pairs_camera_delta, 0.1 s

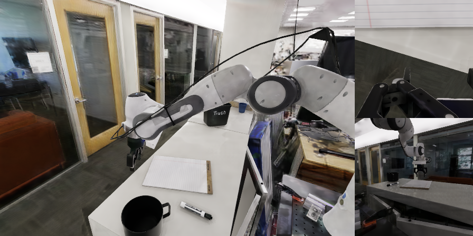R -196 220 809, -11 91 41, -14 39 -91, 80. Camera 565, 3 -92 -40

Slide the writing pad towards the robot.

position x=+2 y=+2 z=+0 rotation rx=-0.1 ry=+0.0 rz=-0.1 grip=-1
